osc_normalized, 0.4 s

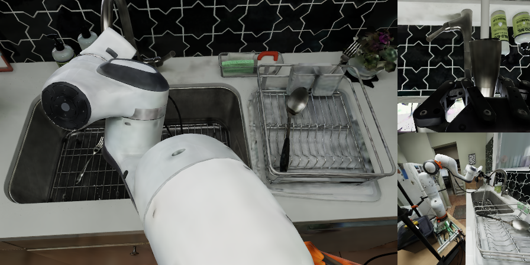R 658 -282 530, 62 -58 -53, 70 72 2, 40. Camera 164 -28 1009, 34 -40 -85, -76 -66 0

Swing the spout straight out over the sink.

[0.004, 0.000, -0.001, 0.003, 0.007, 0.001, 0.09]
